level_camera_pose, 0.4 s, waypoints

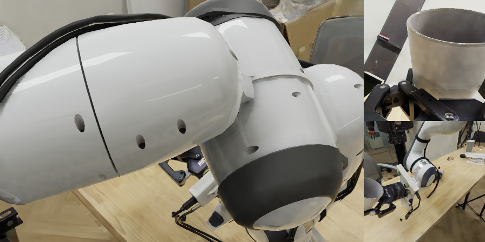R -20 624 828, -67 -30 68, 73 -43 53, 76. Camera 815, 0 60 80, 100 0 0
R495656457433470568573457553076

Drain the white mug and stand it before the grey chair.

R505658457442481579581501559036
